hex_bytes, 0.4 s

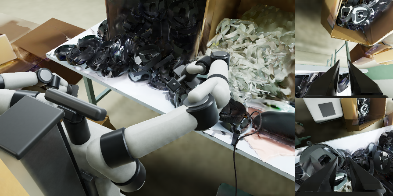R 125 693 757, -33 93 18, -66 -37 66, 29. L -371 833 851, -3 89 46, -100 -5 3, 22. Camera 843, 0 70 71, 100 0 0

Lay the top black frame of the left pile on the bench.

800800800800800800AAA60A4AA58990979CA1AC21
